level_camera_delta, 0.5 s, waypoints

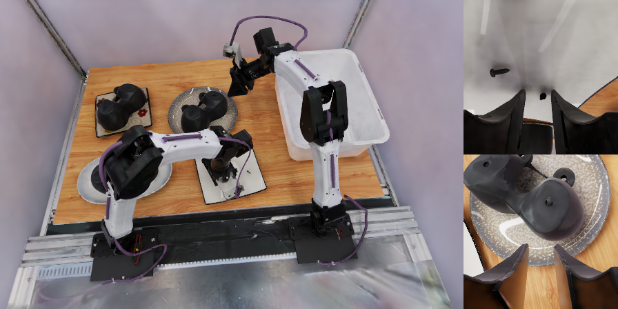R -8 705 636, -83 55 6, 17 15 97, 30. L -74 826 401, -13 98 11, -86 -6 -51, 25. Camera 847, -1 88 47, 100 1 0

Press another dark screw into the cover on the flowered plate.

R514460498514491500501 L500500500500500500499
